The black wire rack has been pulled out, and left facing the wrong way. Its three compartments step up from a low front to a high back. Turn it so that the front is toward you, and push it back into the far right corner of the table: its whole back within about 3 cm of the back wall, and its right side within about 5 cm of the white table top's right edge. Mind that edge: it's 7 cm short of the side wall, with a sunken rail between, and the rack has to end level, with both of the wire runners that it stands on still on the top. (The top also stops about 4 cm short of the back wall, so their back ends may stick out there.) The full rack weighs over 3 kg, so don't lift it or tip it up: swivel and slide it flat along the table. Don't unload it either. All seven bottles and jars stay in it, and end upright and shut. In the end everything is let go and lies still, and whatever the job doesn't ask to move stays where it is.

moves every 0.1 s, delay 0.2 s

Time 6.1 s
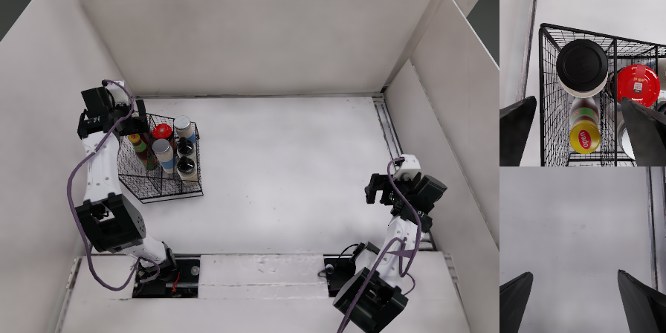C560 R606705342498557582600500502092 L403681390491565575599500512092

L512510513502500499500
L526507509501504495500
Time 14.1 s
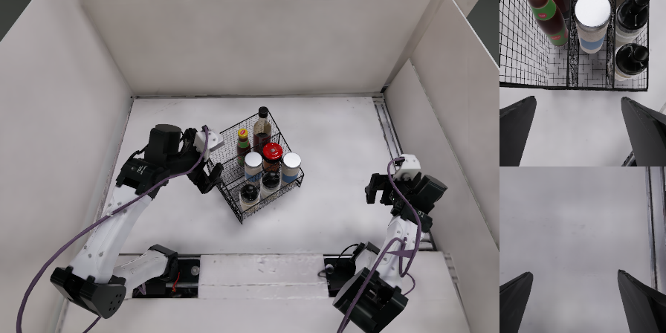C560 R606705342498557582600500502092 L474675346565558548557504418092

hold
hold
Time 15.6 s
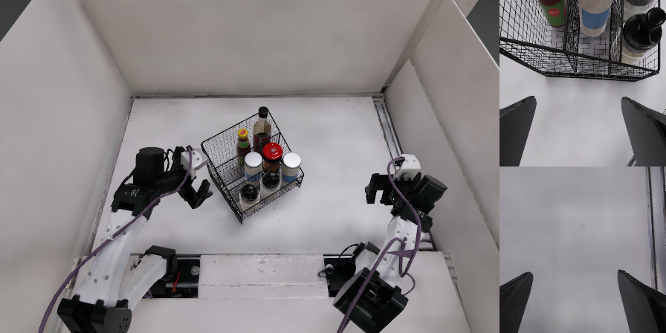C560 R606705342498557582600500502092 L464690340568552551560501420092

L503531509505505493500
L506534512504504493500
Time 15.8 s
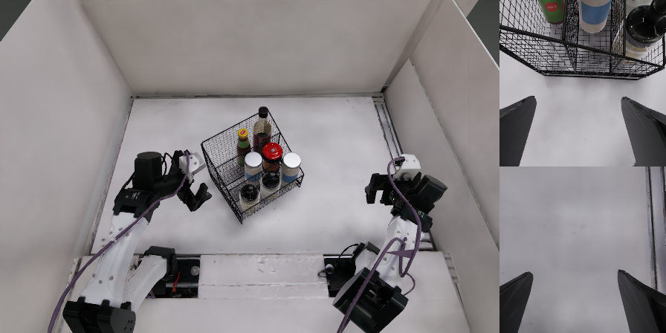C560 R606705342498557582600500502092 L464693341571549551557501418092

L512529517506504493500
L519520521505503494500
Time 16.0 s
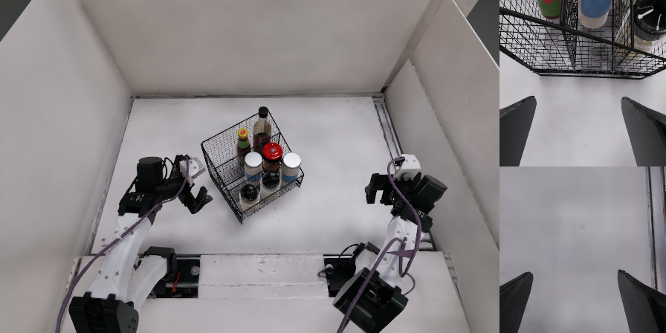C560 R606705342498557582600500502092 L464699342572548550557499418092

L522514523504502495500
L524503521505502495500
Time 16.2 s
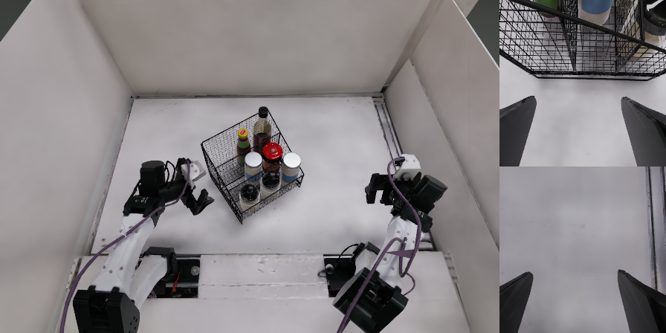C560 R606705342498557582600500502092 L465706344574545550556500417092

L521498521506500496500
L518494519508501496500
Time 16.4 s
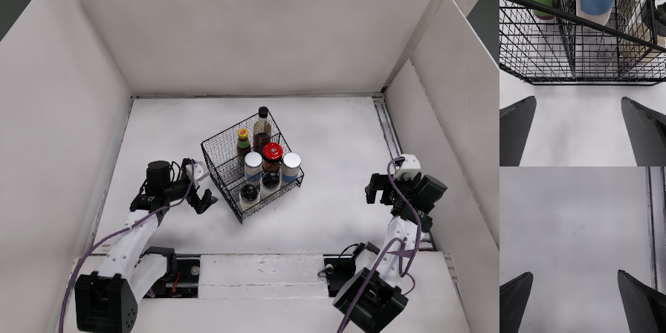C560 R606705342498557582600500502092 L469707346577543548553500415092

L517491519510503495500
L519493524508505495500
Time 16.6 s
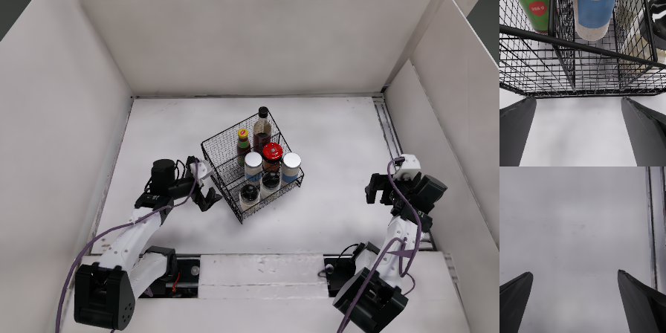C560 R606705342498557582600500502092 L472707348578539548551502414092

L523495528506507495500
L533493534506511494500
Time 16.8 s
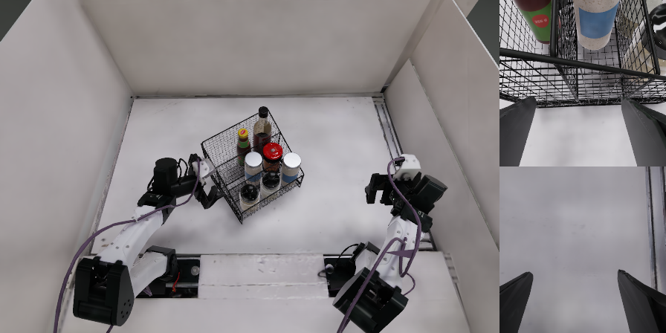C560 R606705342498557582600500502092 L473707351579537549551504414092

L541485538507514492500
L540475533510514492500
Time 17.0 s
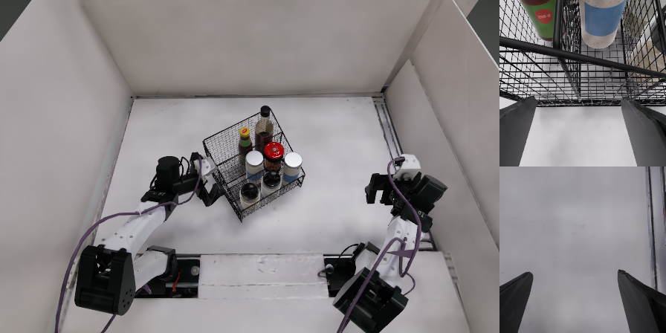C560 R606705342498557582600500502092 L474712354579539547551501414092

L500500500500500500500
L500500500
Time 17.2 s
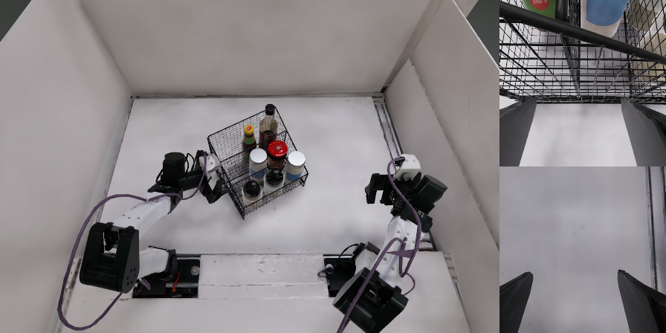C560 R606705342498557582600500502092 L476714356580539545549500413092

L494501491
L497497495
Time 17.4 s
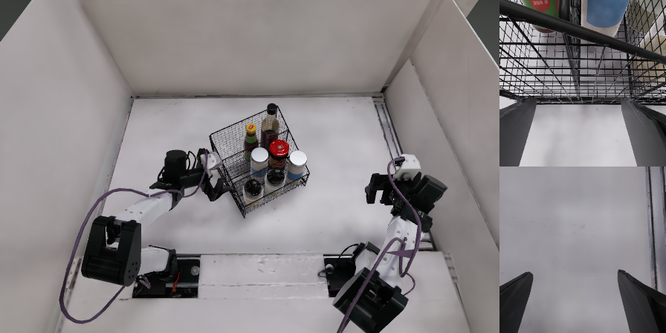C560 R606705342498557582600500502092 L477714357581539543548498412092

L497502499
L498505499
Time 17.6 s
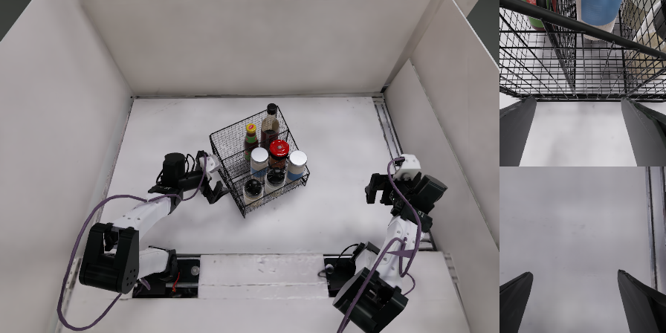C560 R606705342498557582600500502092 L477712356581537545548501412092

L497505499
L498505499
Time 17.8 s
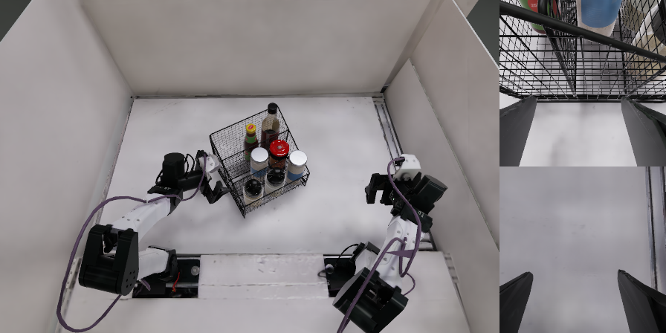C560 R606705342498557582600500502092 L477712356581537545548501412092

L498504500
L498503500
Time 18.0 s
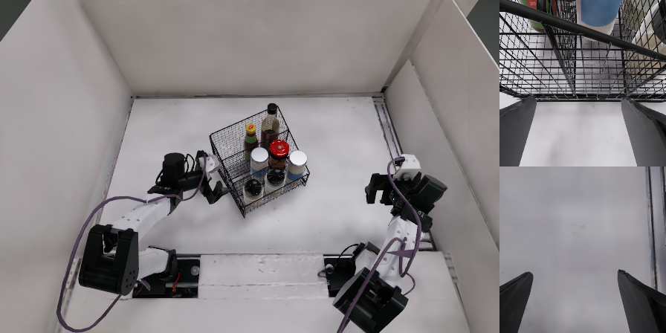C560 R606705342498557582600500502092 L477713355581538544548500412092

hold
hold
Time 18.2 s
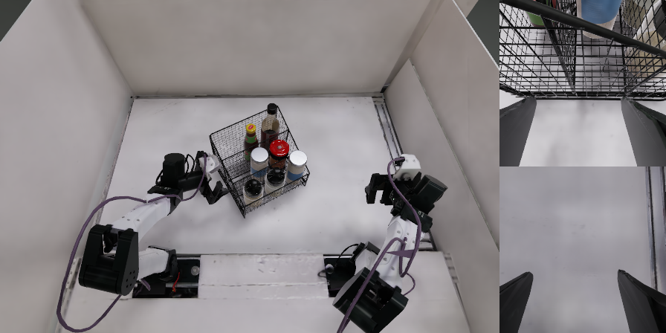C560 R606705342498557582600500502092 L476713355581539545549500413092

hold
hold
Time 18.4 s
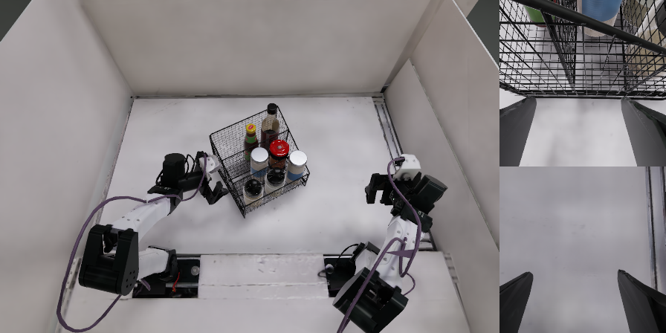C560 R606705342498557582600500502092 L476714355580540545549499413092

hold
L504495502503502498500
L507490504505503497500
L511485506507505496500
L515481507509506495500
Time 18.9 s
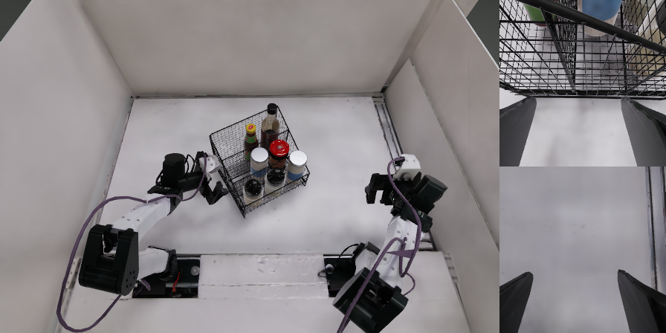C560 R606705342498557582600500502092 L476713355580540545549500413092

L518480508509507495500
L520478510509508494500
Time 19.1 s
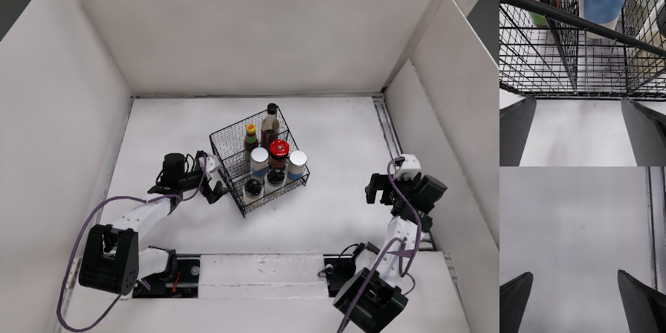C560 R606705342498557582600500502092 L476713356580539545549501413092

L522480512508509494500
L522481516507509494500
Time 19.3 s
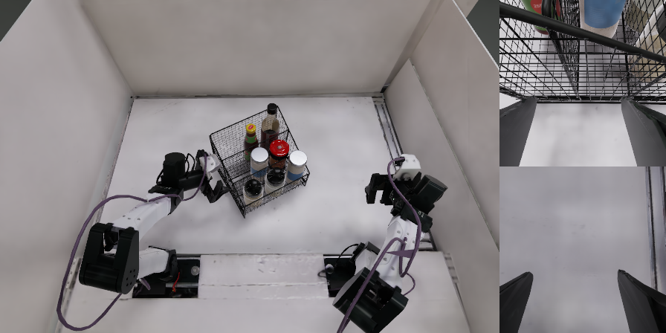C560 R606705342498557582600500502092 L478712357582537545547503412092

L527479518508510494500
L531476520509511493500
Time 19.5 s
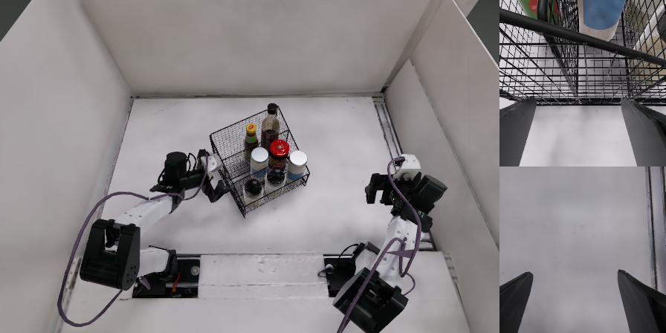C560 R606705342498557582600500502092 L478714358581538544547501412092

L535473522511512492500
L538472523511513491500
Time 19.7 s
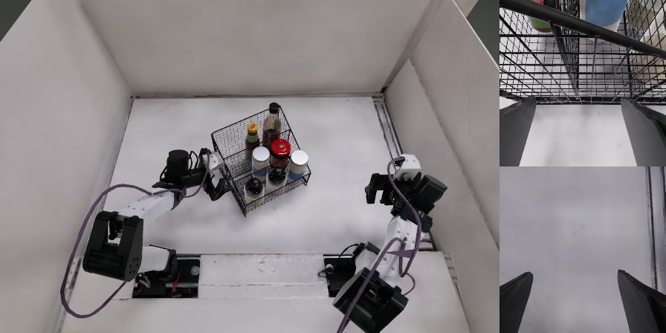C560 R606705342498557582600500502092 L480715360582539542546500411092

L541471525512514491500
L544470525512515490500
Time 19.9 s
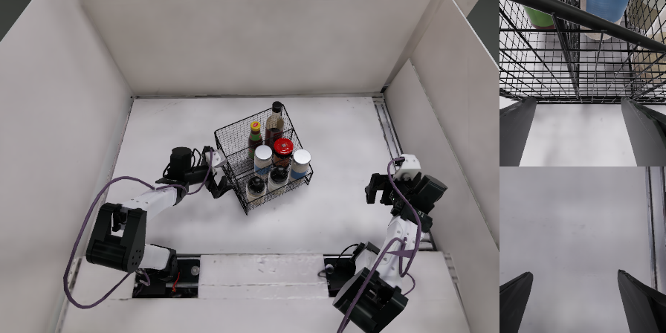C560 R606705342498557582600500502092 L482716362583538540544500410092

L547470525512515490500
L549470524512515489500
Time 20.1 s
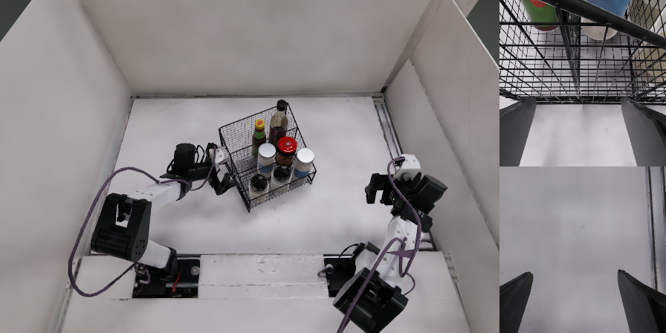C560 R606705342498557582600500502092 L485716366585538538541499409092

L552469524511516488500
L554469523511516488500
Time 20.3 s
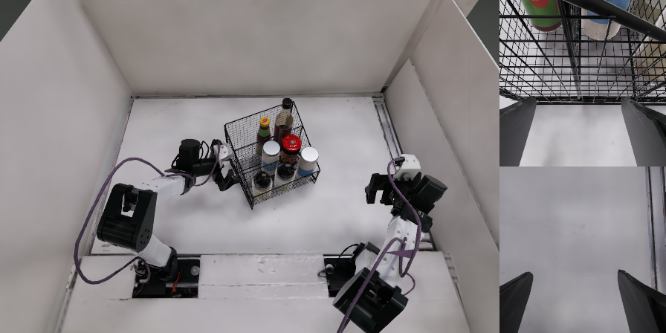C560 R606705342498557582600500502092 L489716369586536535538500407092

L556469522511516488500
L557469520511516488500
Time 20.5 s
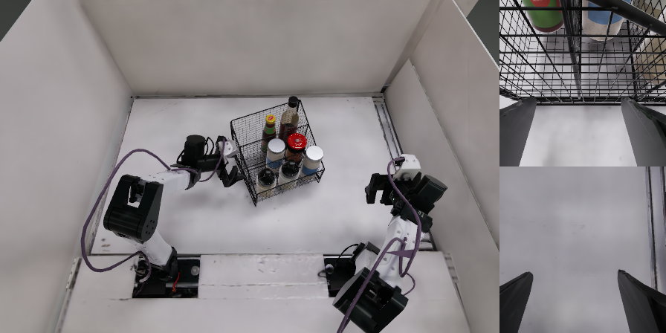C560 R606705342498557582600500502092 L494716373588535532534499406092

L558470517510515488500
L559470516509515488500
